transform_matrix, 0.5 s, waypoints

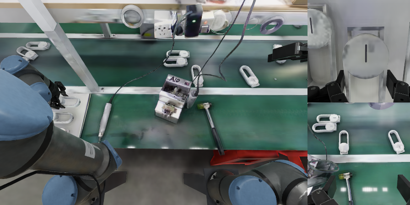R 369 -367 438, 50 1 -87, 1 -100 0, 88. L 399 499 59, 0 0 -100, 100 -1 0, 61. Camera 77 5 762, 42 1 -91, 1 -100 0
right matrix: 0.869 0.009 0.495 0.369 0.006 -1.000 0.006 -0.367 0.495 -0.002 -0.869 0.438; gripper: 0.088
left matrix: 0.010 1.000 0.002 0.399 1.000 -0.010 0.001 0.499 0.001 0.002 -1.000 0.059; gripper: 0.061

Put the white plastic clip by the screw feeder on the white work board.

left matrix: 0.003 1.000 0.001 0.409 1.000 -0.003 0.001 0.533 0.001 0.001 -1.000 0.055; gripper: 0.050
